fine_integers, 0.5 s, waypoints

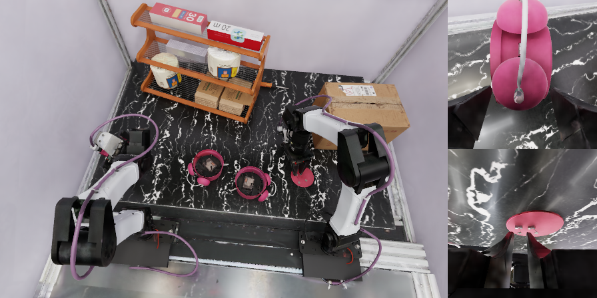R 252 -213 28, -20 -8 -98, 35 -94 0, 16. L 241 418 72, 37 75 -55, 93 -31 20, 85. Camera -114 46 882, 45 2 -89, 7 -100 1
25218,-21341,2824,30329,5440,-3325,1611,24084,41828,7178,-19169,-15463,-12001,8511

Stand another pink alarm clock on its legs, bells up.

25171,-21190,2302,30300,5597,-3289,1611,22345,37767,10244,-19663,-14945,-11978,8628
